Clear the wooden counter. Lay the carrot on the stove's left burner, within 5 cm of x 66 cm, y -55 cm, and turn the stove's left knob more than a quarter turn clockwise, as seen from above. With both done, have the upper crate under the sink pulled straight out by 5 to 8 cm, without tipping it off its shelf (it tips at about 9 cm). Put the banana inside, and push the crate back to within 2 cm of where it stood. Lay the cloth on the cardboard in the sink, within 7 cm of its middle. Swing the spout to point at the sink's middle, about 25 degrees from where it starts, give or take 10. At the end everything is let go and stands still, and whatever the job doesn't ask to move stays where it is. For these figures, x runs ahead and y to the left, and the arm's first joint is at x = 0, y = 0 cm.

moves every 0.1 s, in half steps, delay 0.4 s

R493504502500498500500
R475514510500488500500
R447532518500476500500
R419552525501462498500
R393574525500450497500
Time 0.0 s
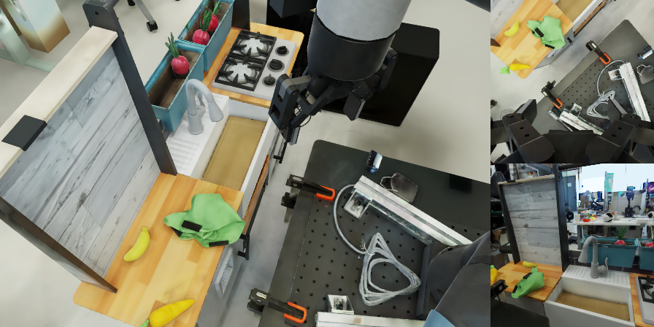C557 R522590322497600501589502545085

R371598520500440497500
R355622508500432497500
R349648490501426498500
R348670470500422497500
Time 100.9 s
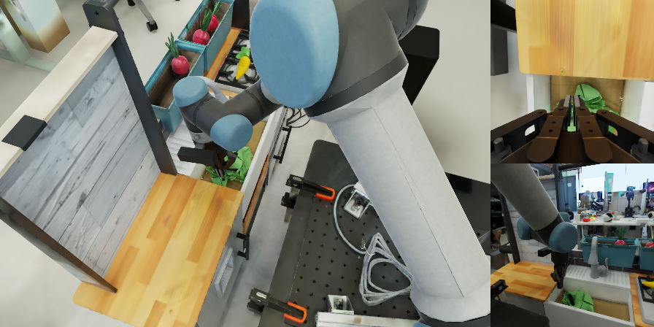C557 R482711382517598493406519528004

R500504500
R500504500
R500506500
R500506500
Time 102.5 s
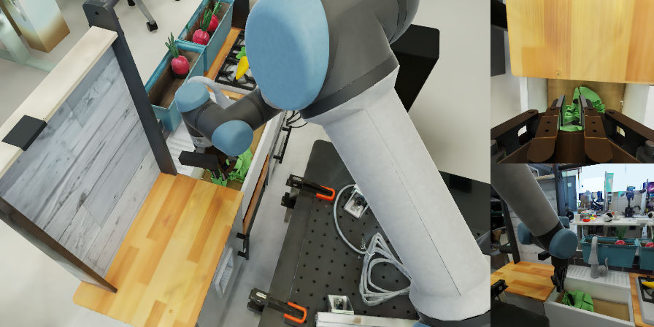C557 R481715382517598493406518528011

R499504502
R500506500
R499506502
R500506500
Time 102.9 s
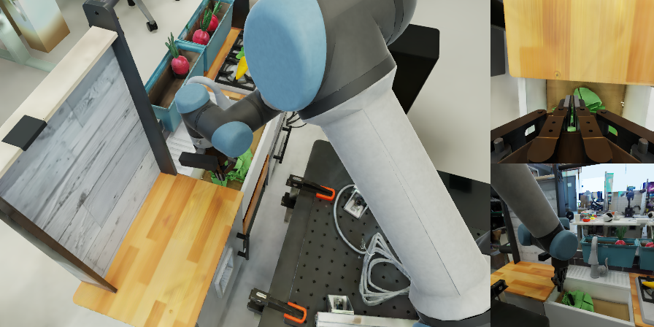C557 R481716382517598493406518527004

R500506500
R500506500
R500506500
R500506500
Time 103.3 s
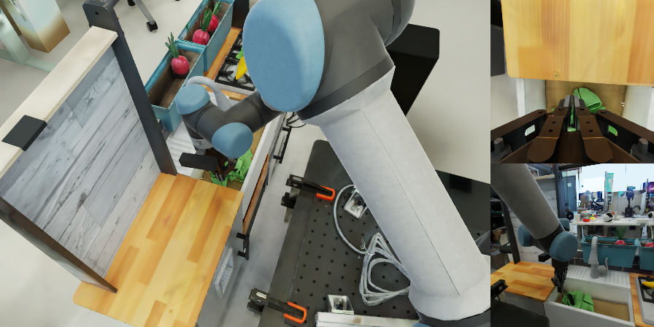C557 R481717382517598493406518528004

R500506500
R499506502
R499506502499500502496
R499506502499500502514
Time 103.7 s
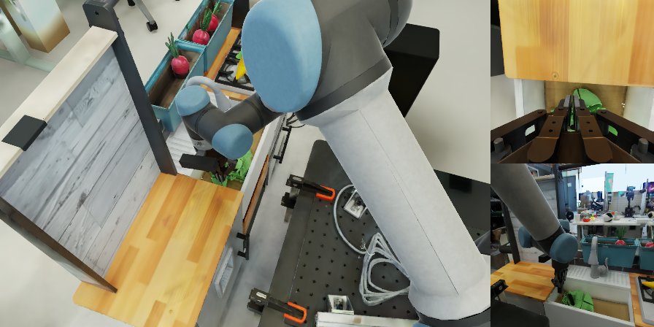C557 R481718381517598493406518527004

R500506500
R499506502
R499504502500500500491
R500504503500500500486
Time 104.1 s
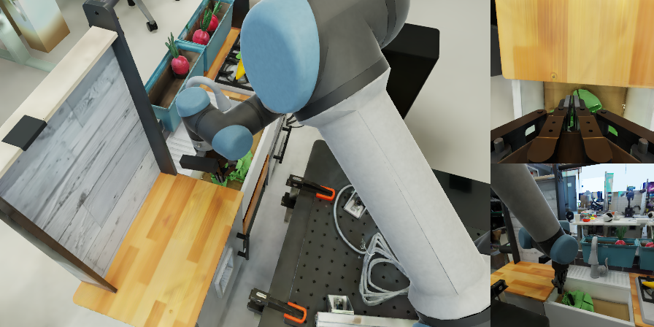C557 R481719381517598492406518527003

R500504500500500500487
R500504500
R500506500
R500506503
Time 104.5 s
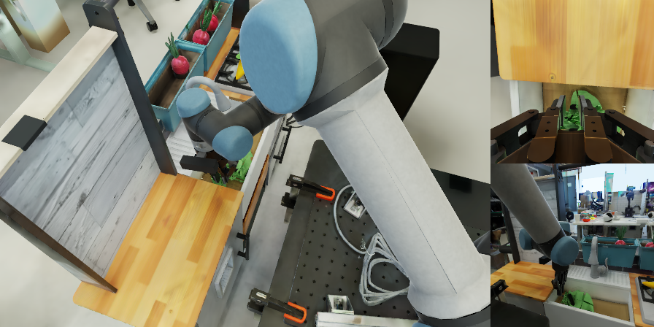C557 R481720381516598492406518527011

R500506503
R499504502
R499506502
R499506502
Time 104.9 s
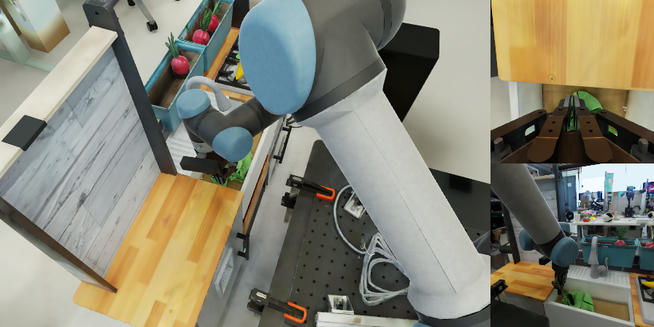C557 R481721381517598492406518527004

R500506503
R500504503
R500506503
R499506502
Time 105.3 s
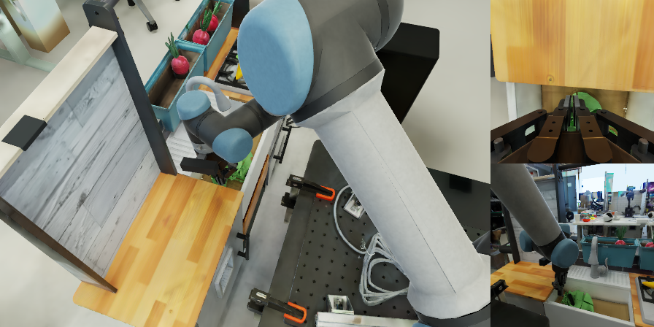C557 R481722381517598492406518527004

R499506502
R499504502500500503496
R500504503500500503514
R500506503
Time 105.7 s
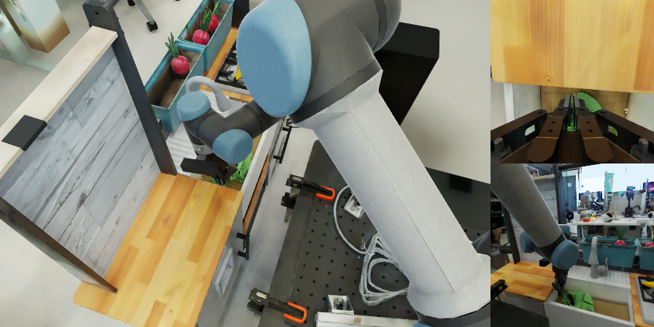C557 R481723381517598492406518527004

R502506501
R500506500500502500491
R500506500500502500486
R502506501500500500486
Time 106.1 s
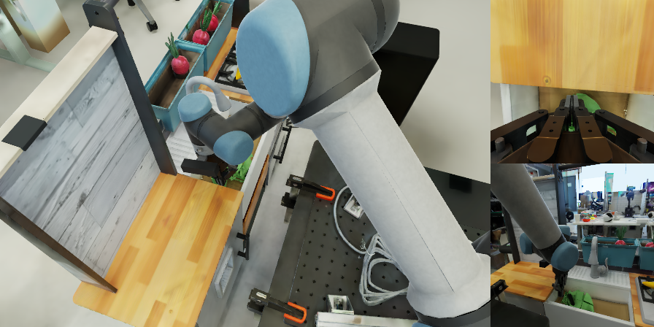C557 R481724381516598492405517527007

R502506501
R500506503
R499506502
R499506502
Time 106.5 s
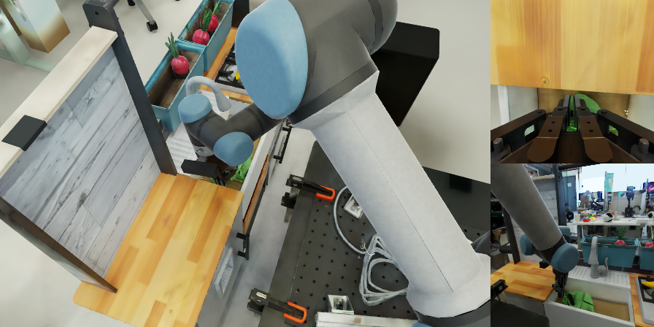C557 R481725381516598492406517528005

R502506501
R502506501
R500506503
R500506503
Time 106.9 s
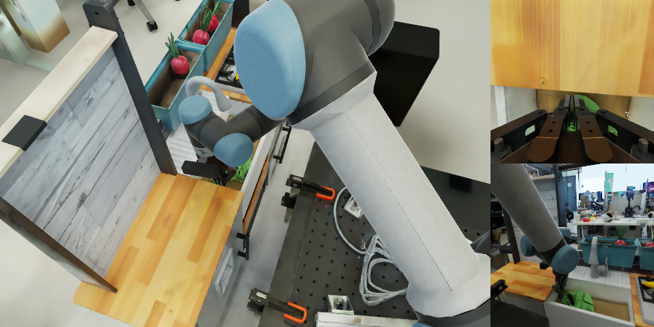C557 R481726381516598492405518527004

R500506503
R500504503
R502504504
R502504504
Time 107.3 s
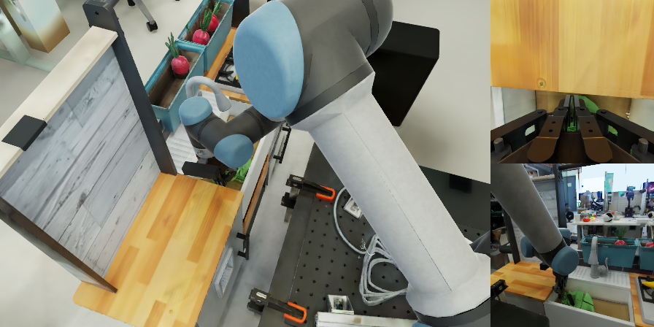C557 R481727381516598492405518527004

R502506504
R500506503
R500506506
R500506506
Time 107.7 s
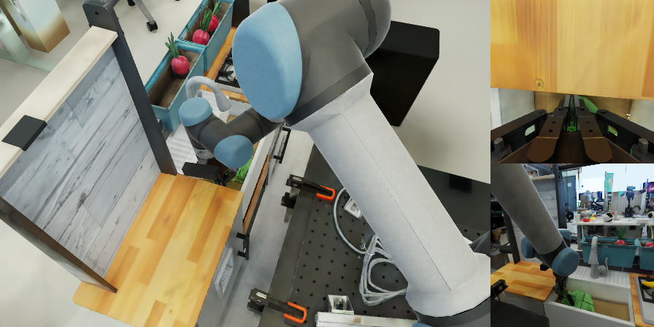C557 R481728381516598492405518527004

R500506506
R502504504
R502504504503500500496
R502504507503500500514
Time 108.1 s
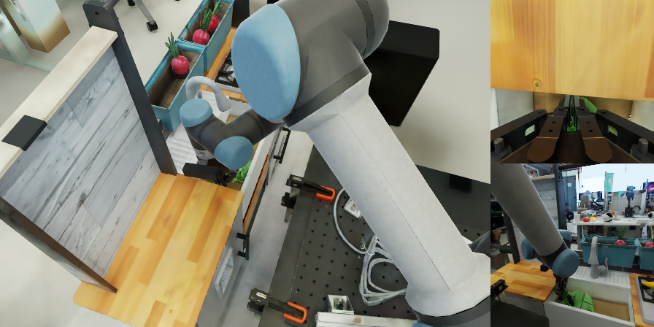C557 R481729382516598492405518527004

R503504505
R503504505
R503504505501502498491
R503504505501502498486
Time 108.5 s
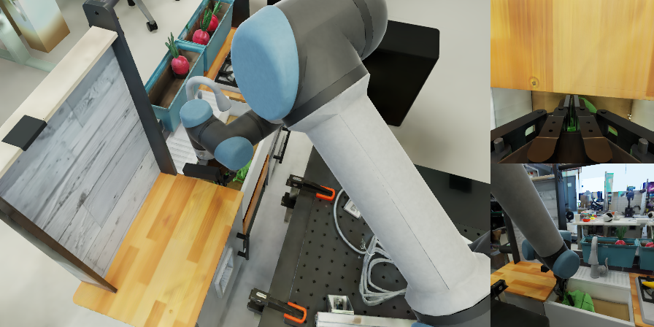C557 R481730382516598492405517527003

R503502505503500500487
R503502505
R503504505
R503504505
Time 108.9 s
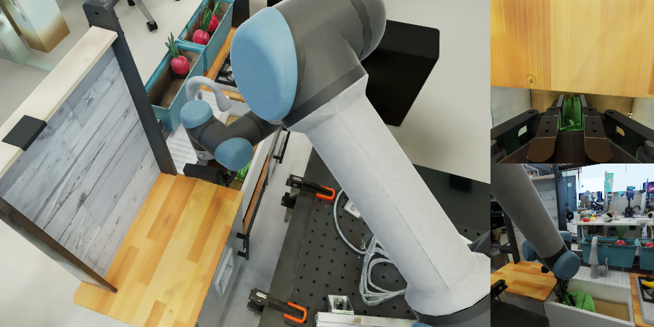C557 R482730383516598493406518528011

R503504505501502498500
R503504508
R503502508
R502502507
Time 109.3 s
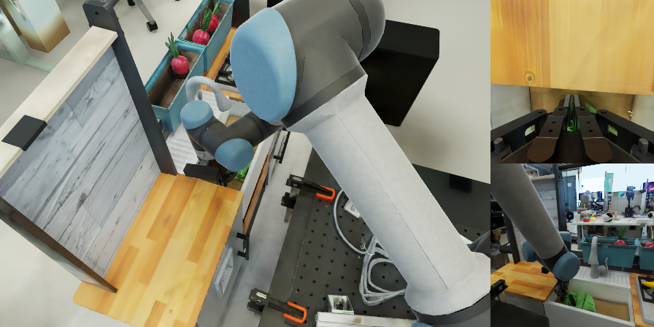C557 R482731383516598494406517528004

R503500505503500500496
R503500508503500500514
R503500508
R502500507
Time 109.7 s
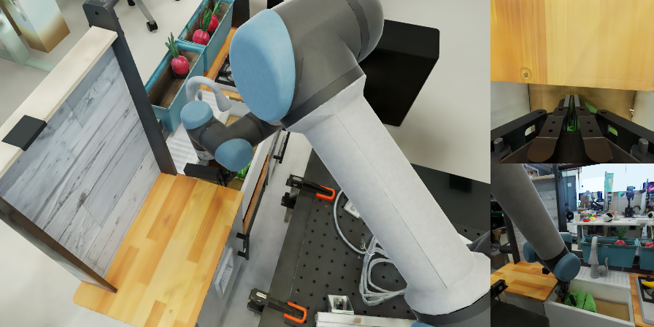C557 R482731384517598495406518529004

R503500505501500498491
R503500505501500498486
R505500507501500498486
R503500505
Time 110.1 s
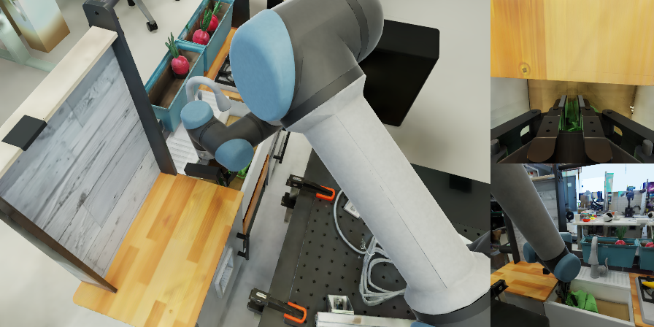C557 R482731385517598496406517529016

R503500508
R503502505
R503502505
R503502505503500500496
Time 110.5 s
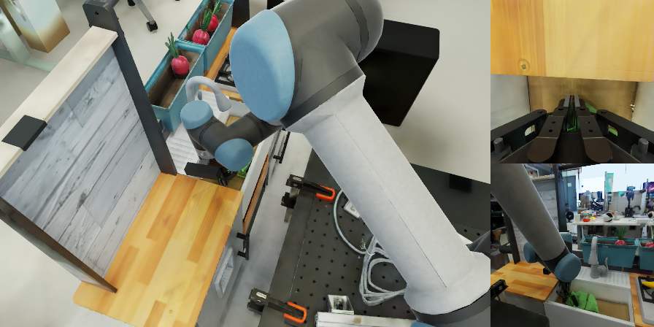C557 R483731386518598496406518529004

R503500508503500500514
R503500508
R505500507
R505502504501500498491
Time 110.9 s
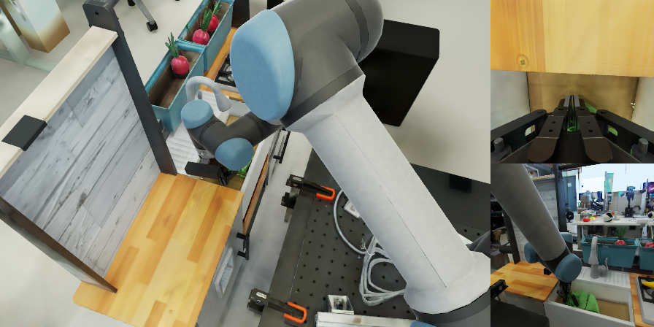C557 R483732387518598497406518529004

R503502505501500498486
R503502505501500498486
R502500507
R505500507
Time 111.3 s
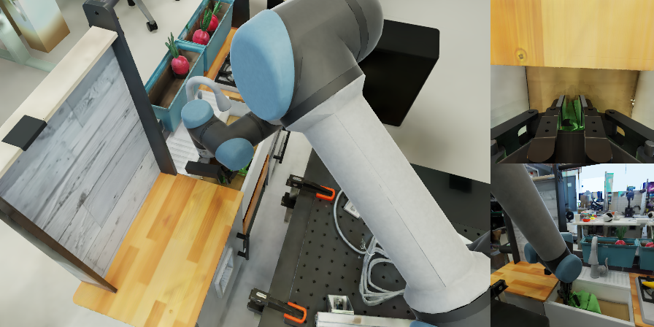C557 R483732388518598498406518529018

R503500508503500500500
R503500505
R503500505
R505502504
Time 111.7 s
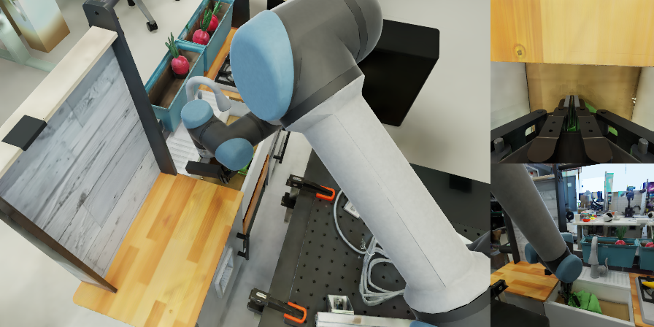C557 R483732388518598498406518529004

R503502505
R505502507
R503500508503502500496
R503500505503502500514
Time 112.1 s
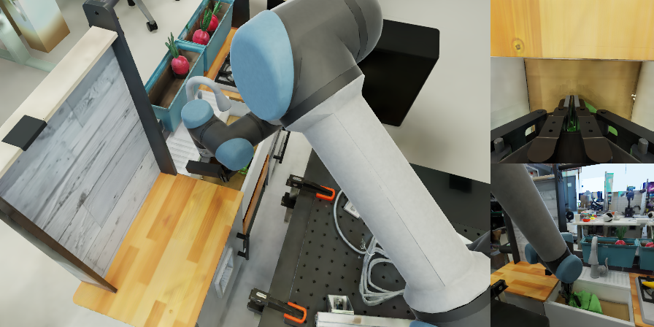C557 R483732389518598500406518529004

R503500505
R505502504
R505502504501500498491
R503502505501500498486
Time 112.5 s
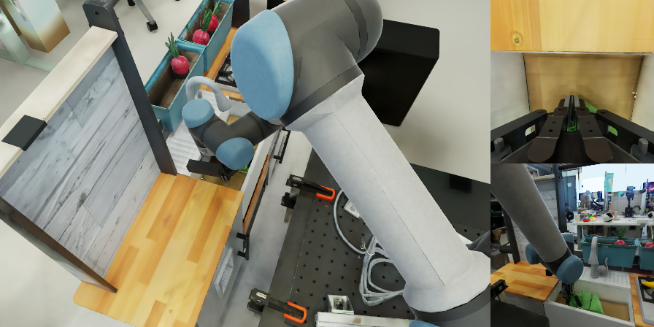C557 R484732390518598500406518530003

R503500508501500498487
R503500505
R503500505
R503500505
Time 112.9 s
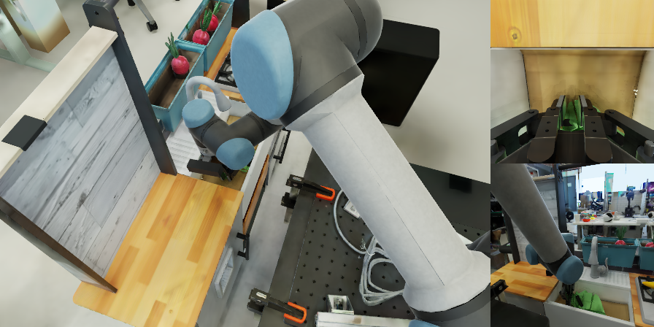C557 R484732391519598501406518530011

R503500508
R505500507
R503500508503500500496
R505500507503500500514
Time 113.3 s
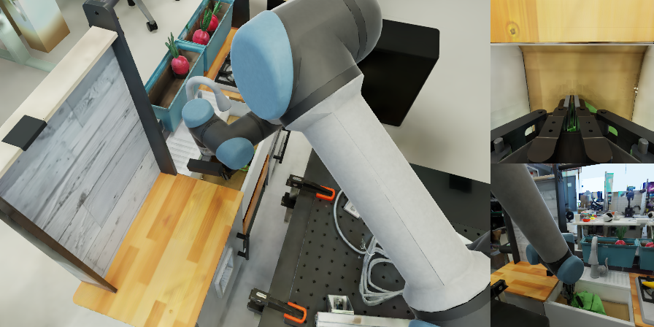C557 R484732392519598501406518530004

R505502507
R505502504
R503502505501500498491
R503500508501500498486
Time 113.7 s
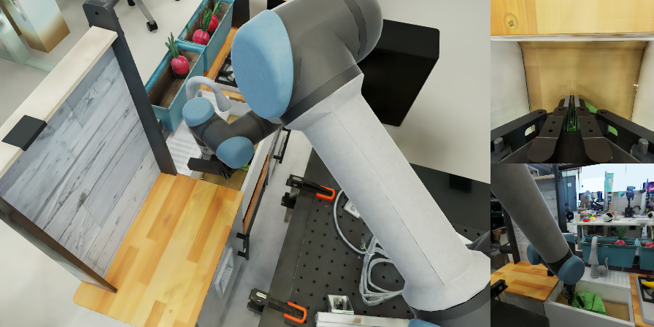C557 R485732393519598502406518531003

R503500508501500498486
R503500505
R503500505
R505500507
